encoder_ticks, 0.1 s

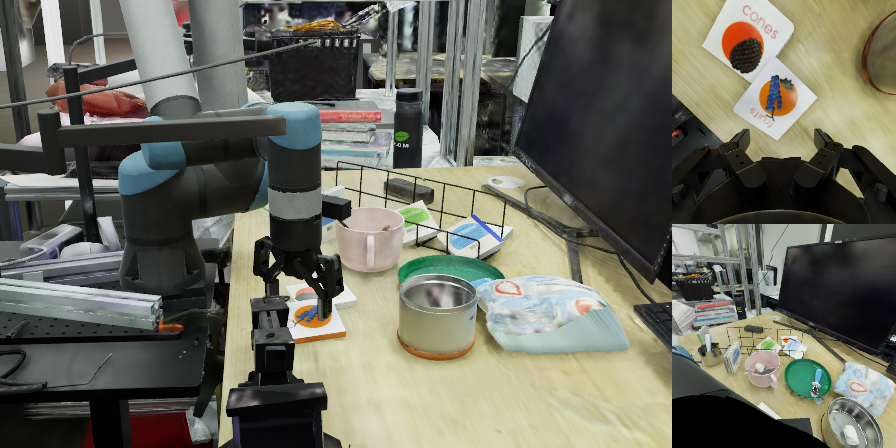R joints -258 -99 145 -136 -90 -122, 196 -272 57, 0 0 -100, 69 -72 0, 85. Camera 27 -1256 586, 21 91 -37, 97 -23 0
-884,918,3694,505,1023,664,85

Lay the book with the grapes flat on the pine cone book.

-908,925,3712,481,1024,604,85
